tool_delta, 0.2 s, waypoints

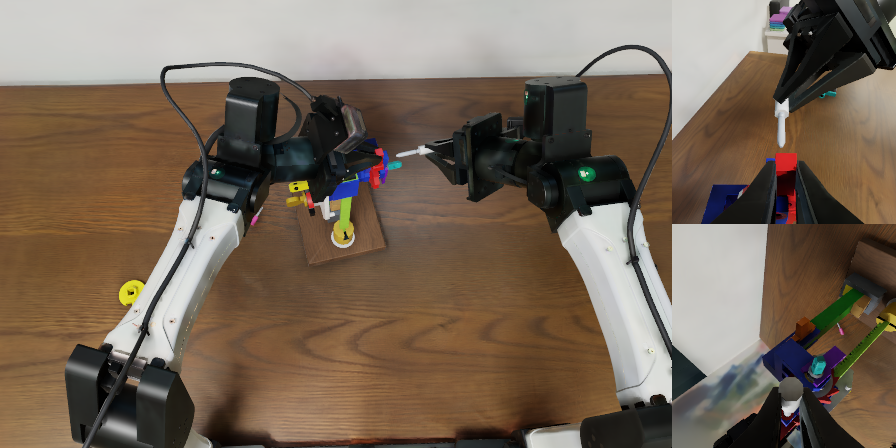R 140 634 369, -63 60 49, 17 72 -67, 11. L 51 619 351, 92 31 23, 24 0 -97, 10. Camera 932, 0 93 38, 100 0 0

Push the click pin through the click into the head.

R500500500500500500489 L505501498499501500490
